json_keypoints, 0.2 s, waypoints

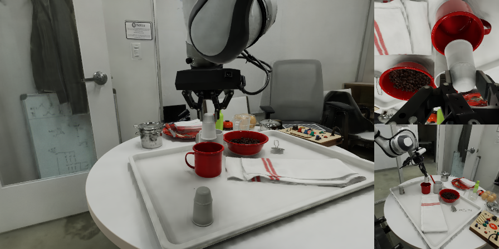R 601 164 177, 32 -26 -91, 63 78 0, 34. Camera 117 497 310, 85 -46 -26, -48 -87 -3
{"arm": {"points": [561.8, 195.6, 286.2, 583.7, 143.5, 176.9, 617.6, 185.3, 177.1]}}

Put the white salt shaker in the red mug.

{"arm": {"points": [565.1, 196.6, 281.4, 596.3, 157.7, 171.8, 609.1, 173.0, 171.8]}}
